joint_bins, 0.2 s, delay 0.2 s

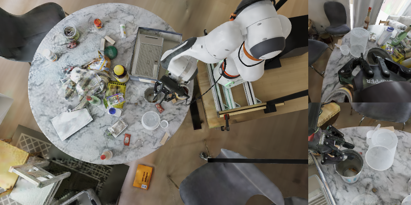R joints 7 -2 -4 -161 131 140 10, 437 99 115, 63 52 -57, 68 -72 10, 40. Camera 493 285 1356, -3 -14 -99, -98 19 0

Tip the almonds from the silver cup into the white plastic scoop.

128 128 128 128 128 128 128 65
